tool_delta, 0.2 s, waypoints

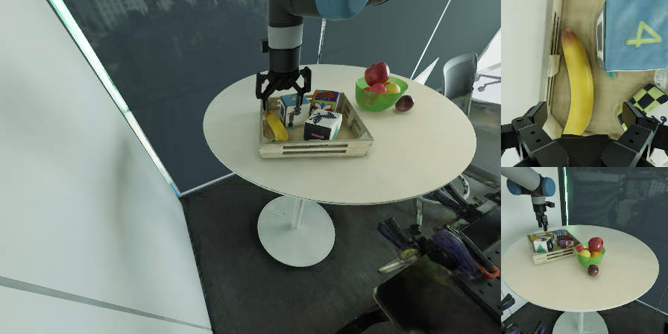R 67 272 499, -1 100 0, 99 1 10, 85. Camera 379, -7 72 70, 100 9 0

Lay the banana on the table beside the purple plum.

R495496516500500501500
